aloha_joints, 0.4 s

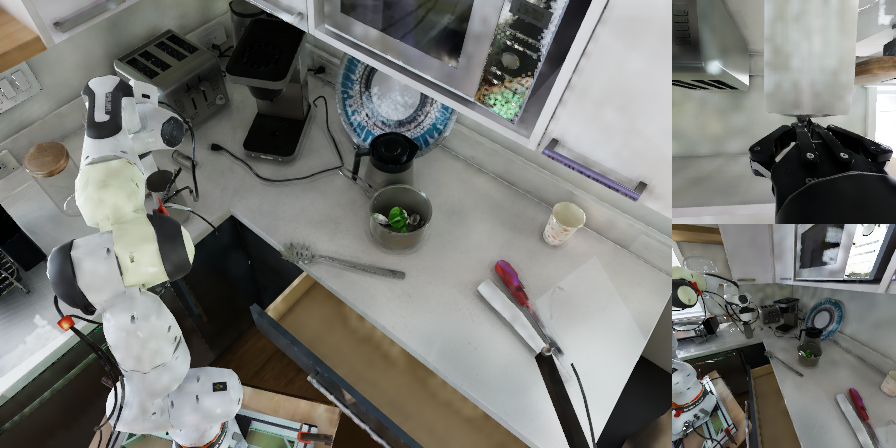R joints 20 12 13 -102 93 150 -109, 632 469 306, 39 87 -31, -91 41 0, 10. Camera -168 -367 1176, 55 14 -82, 24 -97 0
[0.348, 0.208, 0.230, -1.780, 1.623, 2.621, -1.895, 0.11]

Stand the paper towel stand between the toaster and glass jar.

[0.348, 0.206, 0.230, -1.784, 1.624, 2.619, -1.896, 0.43]
